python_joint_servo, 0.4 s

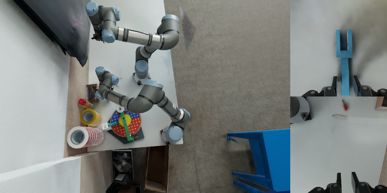R joints -116 -62 -101 -107 90 -105, 195 -546 390, 0 1 -100, 98 -19 0, 20. L joints -144 -133 -76 -70 105 -122, 360 -288 19, 12 28 -95, 92 -40 0, 29. Camera 219 244 1429, -11 -24 -96, -91 42 0
right.servo_j([-2.019, -1.087, -1.765, -1.860, 1.574, -1.836])
right.gripper.move(0.020)
left.servo_j([-2.508, -2.327, -1.326, -1.220, 1.831, -2.123])
left.gripper.move(0.029)

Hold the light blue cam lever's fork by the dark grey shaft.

left.servo_j([-2.505, -2.325, -1.334, -1.213, 1.832, -2.121])
left.gripper.move(0.000)
